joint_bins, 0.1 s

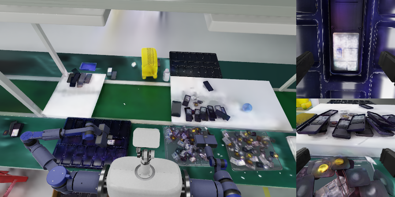R joints -96 72 116 -142 31 42 -2, 451 -426 108, 94 1 -35, 1 -100 2, 82. L joints -20 34 6 -131 -80 68 13, 330 305 82, 2 -26 -97, -100 -2 -1, 73. Camera -83 -14 1308, 56 3 -83, 6 -100 1

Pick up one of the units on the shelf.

128 128 128 128 128 128 128 255 128 128 128 128 128 128 128 229
